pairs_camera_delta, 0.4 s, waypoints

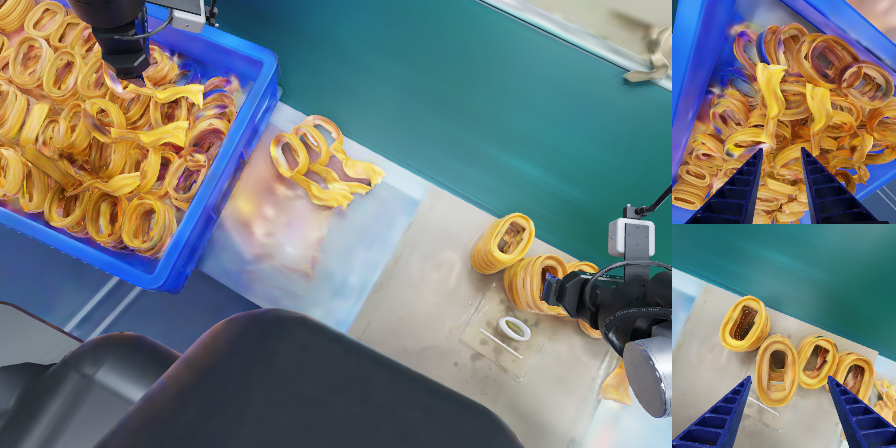R 344 79 706, 6 -22 97, 99 11 -3, 79. L -290 -229 743, -7 26 96, 15 96 -25, 40. Camera 870, 0 -25 -97

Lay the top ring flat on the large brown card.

R: position x=-10 y=+5 z=+6 rotation rx=-4.2 ry=-0.7 rz=+0.0 grip=-1 | L: grip=+1
